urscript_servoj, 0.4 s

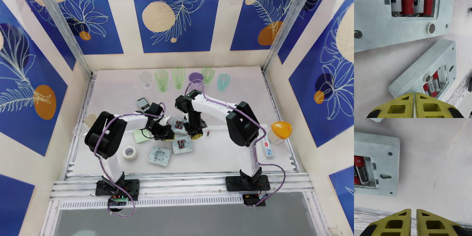R joints 43 116 90 -80 -8 26, 216 -74 80, -29 -8 -95, 28 -96 0, 4. L joints -30 102 52 -23 41 -22, 233 43 39, -14 -66 -74, -17 -72 68, 0. Camera -203 24 971, 52 -1 -86, -3 -100 -1
servoj([0.7478, 2.0192, 1.5755, -1.3967, -0.1352, 0.4605]) # right
rq_move(245) # right
servoj([-0.5230, 1.7871, 0.8993, -0.3992, 0.7078, -0.3832]) # left
rq_move(255) # left

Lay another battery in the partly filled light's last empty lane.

servoj([0.5974, 1.9259, 1.5666, -1.5564, -0.0477, 0.1792]) # right
rq_move(247) # right
servoj([-0.5248, 1.7897, 0.8929, -0.4314, 0.6804, -0.3877]) # left
